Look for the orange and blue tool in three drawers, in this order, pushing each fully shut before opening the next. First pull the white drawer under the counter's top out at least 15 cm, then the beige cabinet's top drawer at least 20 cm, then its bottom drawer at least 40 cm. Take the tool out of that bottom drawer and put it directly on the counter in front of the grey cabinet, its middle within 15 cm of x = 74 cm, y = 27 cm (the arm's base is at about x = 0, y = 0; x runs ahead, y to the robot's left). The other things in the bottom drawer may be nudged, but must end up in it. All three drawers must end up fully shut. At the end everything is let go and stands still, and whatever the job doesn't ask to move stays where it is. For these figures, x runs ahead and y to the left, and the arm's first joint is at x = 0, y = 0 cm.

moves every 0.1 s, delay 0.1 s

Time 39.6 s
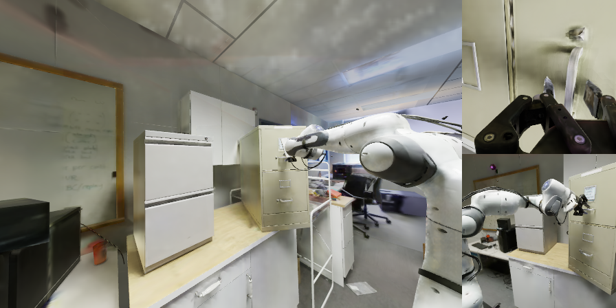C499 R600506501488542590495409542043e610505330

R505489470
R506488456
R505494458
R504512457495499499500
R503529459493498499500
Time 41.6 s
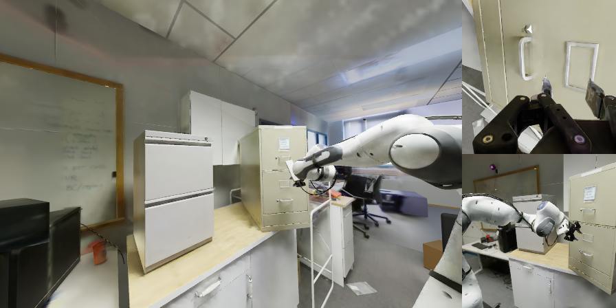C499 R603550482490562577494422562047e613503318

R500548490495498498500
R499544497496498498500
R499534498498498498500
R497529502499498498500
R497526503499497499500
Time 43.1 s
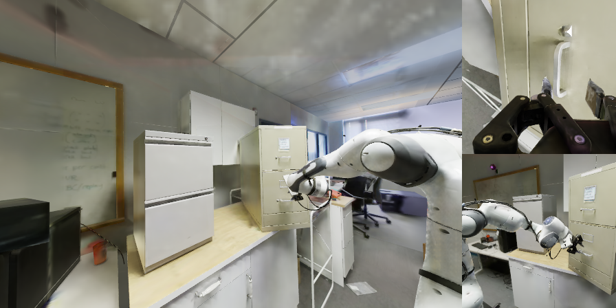C499 R602573488490567574493426566047e610505330

R499505496
R500504495
R500504494
R500504494
R499504494
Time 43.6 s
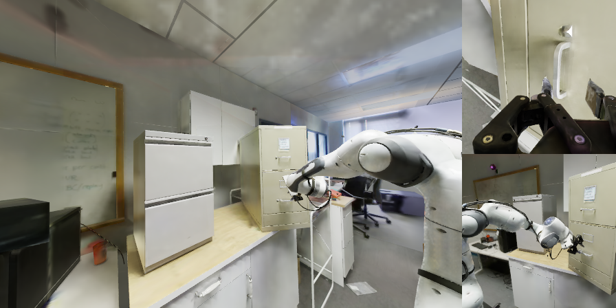C499 R602573489490567574492425566047e609505332

R499504494
R499504494
R500502495
R500500496
R500498496
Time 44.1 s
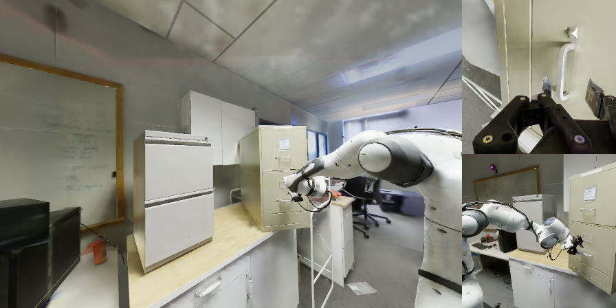C499 R602575488490567573491426567047e609505331

R500498497
R500498497
R500498498
hold
hold
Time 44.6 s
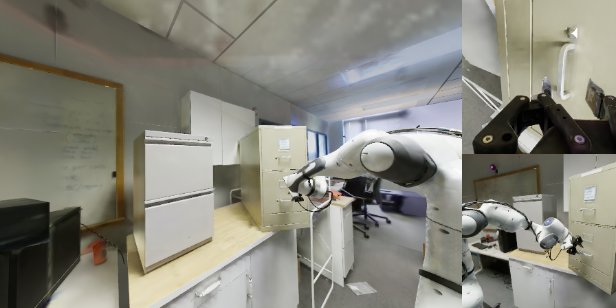C499 R602574488490567574491426566047e609505331

hold
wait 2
R499506507500500500496
R499512513
R498519522500500499490
R498525531500501499493
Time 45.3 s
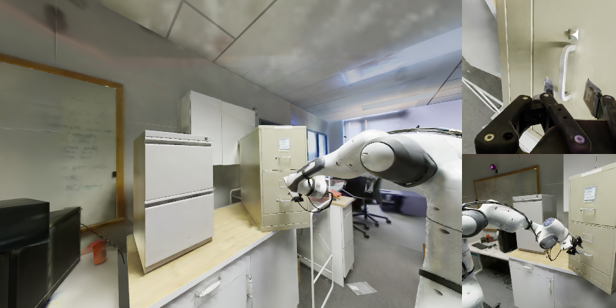C499 R601576487489567573491426566042e609505332

R498525536500501499494
R498524538
R497519535
R497514531
R498508524501500499466
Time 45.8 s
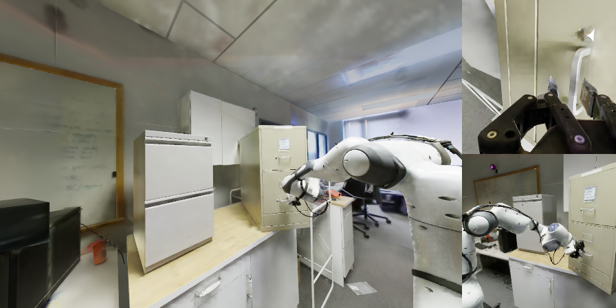C499 R601584494489568573491427567035e605508340

R500503519501500499466
R501500515501501500469
R502502511500501500479
R502506508500501500488
R502506508500501500488
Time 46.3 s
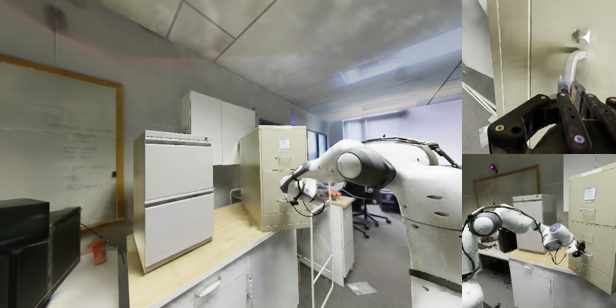C499 R600584498490567574490426566012e604509344

R502506508500501500488
R502506508
R502506508
R502506508
R502506508
R503506500
R504506493
R507506478499500500490
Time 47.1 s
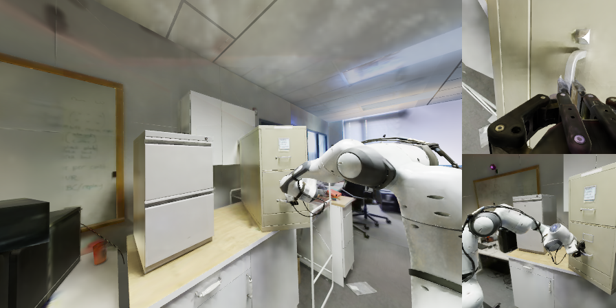C499 R600584498490567574491426566012e604509343

R509506463498500500490
R510506456497499501490
R511506444495498502490
R513506435493496503490
R513506431492495503490
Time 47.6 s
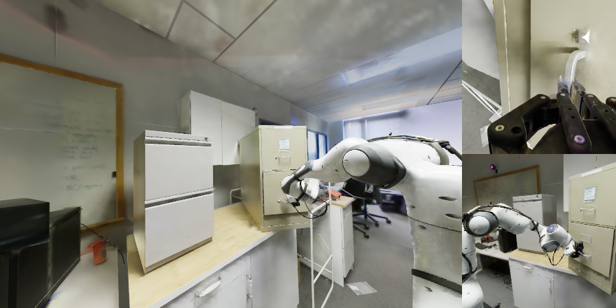C499 R601584492489566574491425566012e606507339

R513506426490493505490
R514506424489491507490
R513506425489491508490
R513506424489490509490
R513506425489489510490
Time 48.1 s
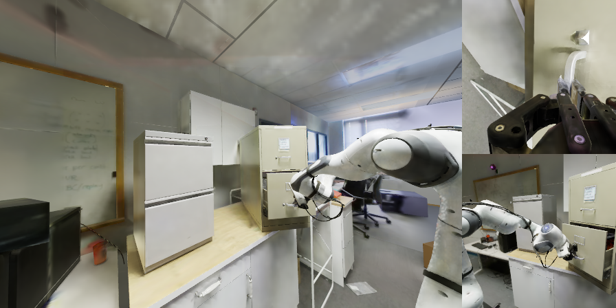C499 R603584475481571568490430571012e612504324

R512506427489489511490
R512506427489489512490
R512506428490489513490
R511506430490489513490
R511506429491489513490
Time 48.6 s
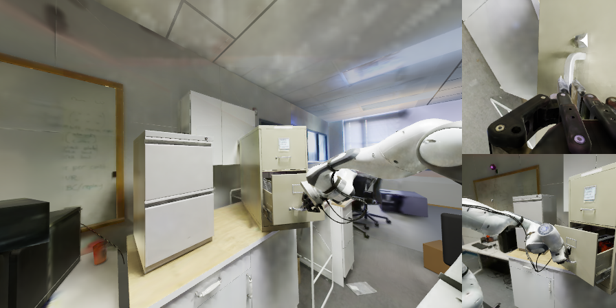C499 R606584456465574557489436576012e620504308

R511506429491489513490
R510506431492490513490
R510507430493490513490
R510507430493490513490
R510507431494490513490
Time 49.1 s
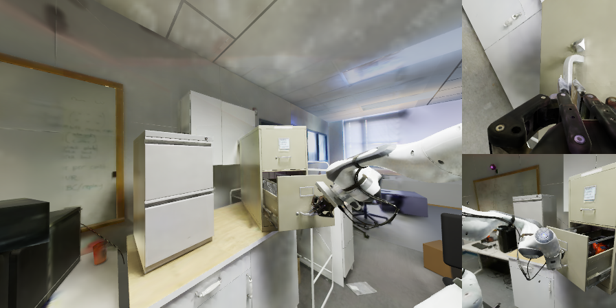C499 R608584438448571547489440579012e626507294

R510507430494491512490
R510507429495491511490
R509507430495492509490
R509508429495493508490
R509508429495493507490
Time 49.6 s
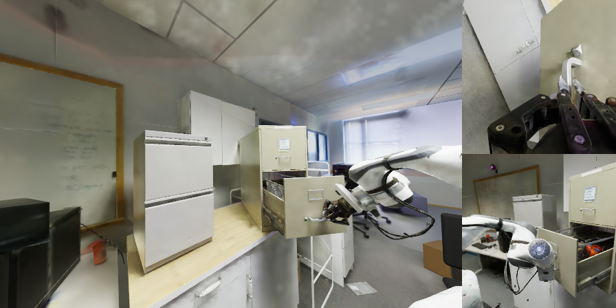C499 R610583421435564540490440580012e628513280

R509508430496494506490
R509508429496495504490
R509508429496496503490
R508508439496497502490
R507508443496497501490
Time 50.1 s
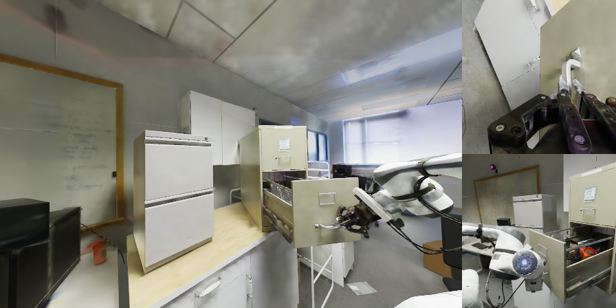C499 R613583403429560537490440579012e625520266

R506508447496498500490
R505508454496498500490
R504508460496499499490
R502508472495499499490
R501508483495499499490
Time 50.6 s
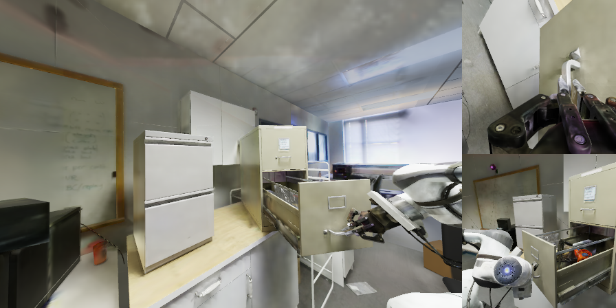C499 R614583392428559537490439579012e619526257

R499508493495498499490
R498508499494498499490
R498508499494498499519
R498508499494498499519
R498508499494498499518
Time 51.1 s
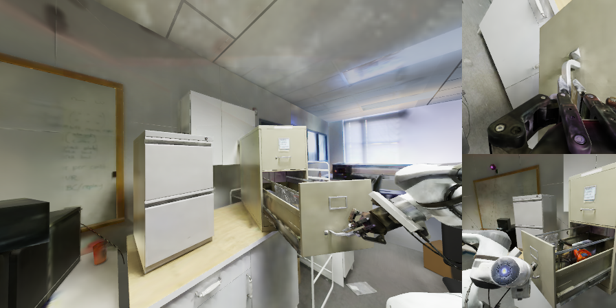C499 R614583391428559537490439578016e619527256

R501507499495499499509
R504505499496500499500
R506501499497501500500
R505498499
R503497499
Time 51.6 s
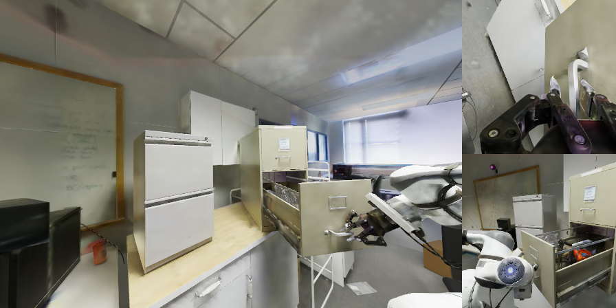C499 R614586391428561533489442581030e621526258

R500497498
R499498498
R498499498
R498499498
R506493495
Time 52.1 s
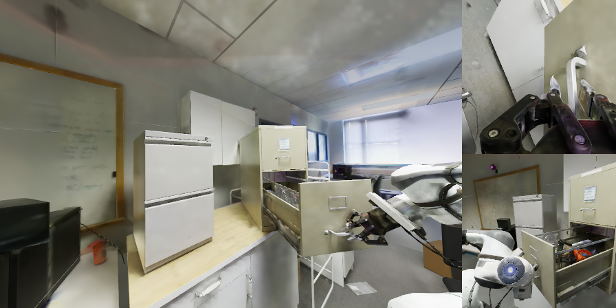C499 R614585391428561533489443581030e621526258

R514486492
R519469490500502498500
R520455489500503496500
R513440489500505492500
R506429489500507489500
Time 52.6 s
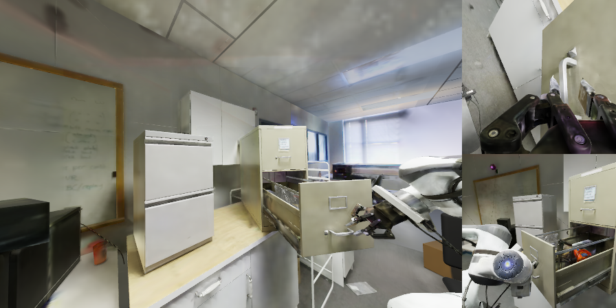C499 R619577389428562533489444582030e620527257

R500424489500508487500
R498423489499508487500
R498424490499508487500
R499425492499508487500
R499425495498508487500
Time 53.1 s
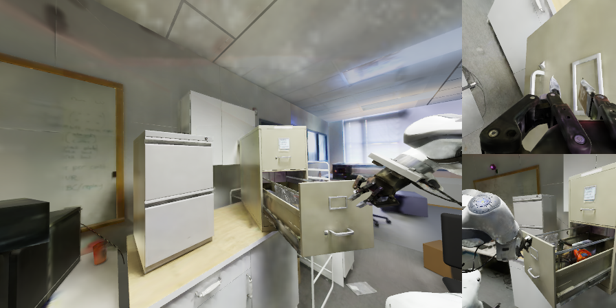C499 R619547385441571538488446583030e614529253

R499425498498508486500
R500436512496508485508
R501446526495508484508
R502468543493507484520
R502484554492506485514
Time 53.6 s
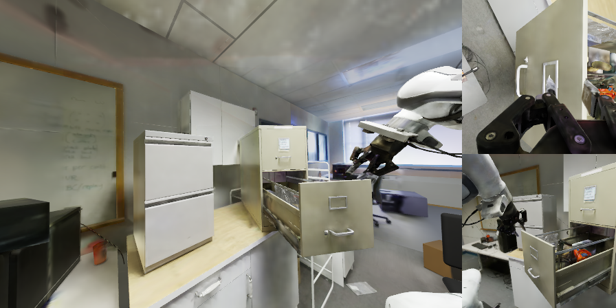C499 R619522384458580543489449585040e611525257

R503495559492505486511
R503499547495503490500
R504500548496504491514
R505500549498504490514
R504501554498505489512
